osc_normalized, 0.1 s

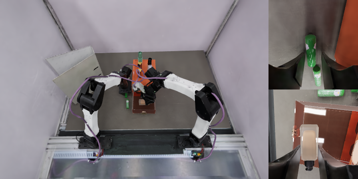R 236 -17 105, -19 57 -80, 98 7 -18, 32. L 346 117 17, 25 -9 -96, -2 -100 9, 31. Camera -155 30 924, 51 3 -86, -1 -100 -4

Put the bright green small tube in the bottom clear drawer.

[0.002, 0.001, -0.031, 0.007, -0.009, 0.000, 1.00, 0.000, 0.000, 0.000, 0.000, 0.000, 0.000, 0.28]
